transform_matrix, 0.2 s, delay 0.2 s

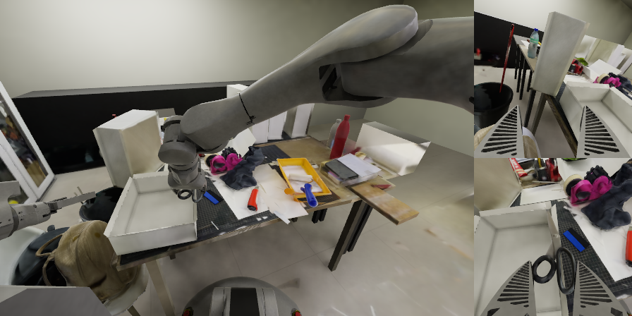R 294 192 149, 53 15 -84, 13 -99 -9, 81. L 262 574 142, 90 -18 -40, -7 -96 28, 113. Base. Camera -235 23 590, 87 1 -50, 1 -100 0
right matrix: 0.839 0.133 0.527 0.294 0.062 -0.987 0.149 0.192 0.540 -0.092 -0.836 0.149; gripper: 0.081
left matrix: 0.437 -0.072 0.897 0.262 0.218 -0.959 -0.183 0.574 0.873 0.275 -0.403 0.142; gripper: 0.113
base: 0.000 0.000 0.000

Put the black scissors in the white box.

right matrix: 0.834 0.198 0.515 0.297 0.105 -0.973 0.206 0.240 0.542 -0.118 -0.832 0.149; gripper: 0.040
left matrix: 0.437 -0.074 0.896 0.262 0.217 -0.958 -0.185 0.574 0.873 0.276 -0.403 0.142; gripper: 0.114
